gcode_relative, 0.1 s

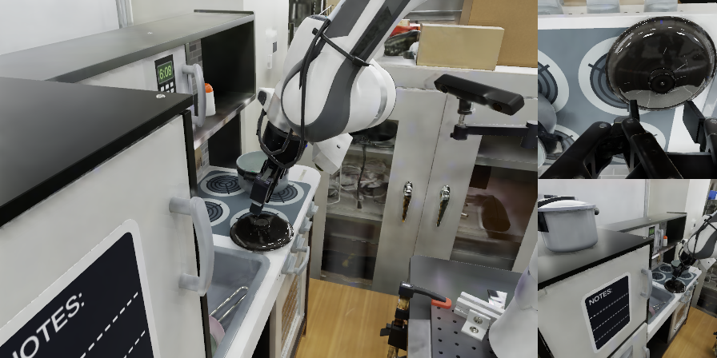R 481 -95 67, 32 -1 -95, 2 100 0, 45. Camera 256 541 464, 28 -84 -46, -95 -31 0

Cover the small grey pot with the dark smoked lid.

G91 G1 X0.0 Y0.0 Z0.0 A0.0 B0.0 C0.0 S45.9
